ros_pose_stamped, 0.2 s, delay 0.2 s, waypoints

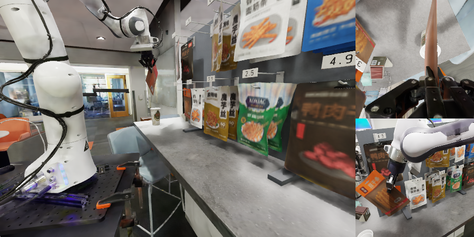R 276 532 432, 12 38 -92, -95 31 0, 7. Camera 316 -531 291, 13 97 -19, 99 -14 -3
pose: {position: {x: 0.2758, y: 0.5323, z: 0.4319}, orientation: {x: -0.575, y: 0.793, z: 0.119, w: 0.164}}
gripper: {position: 0.0073}

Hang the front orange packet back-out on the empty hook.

pose: {position: {x: 0.2508, y: 0.5353, z: 0.4914}, orientation: {x: -0.434, y: 0.895, z: 0.046, w: 0.095}}
gripper: {position: 0.0068}
